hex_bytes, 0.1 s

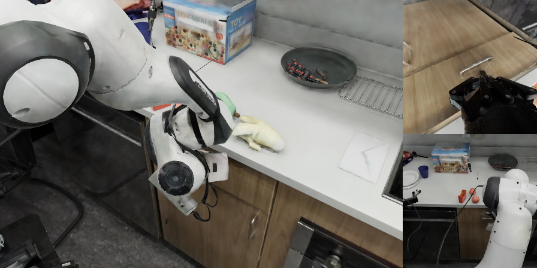R 1 695 678, 14 63 77, -73 -46 51, 3. Camera 811, 0 66 75, 100 0 0

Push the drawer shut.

8037FA7F8800800800F4B
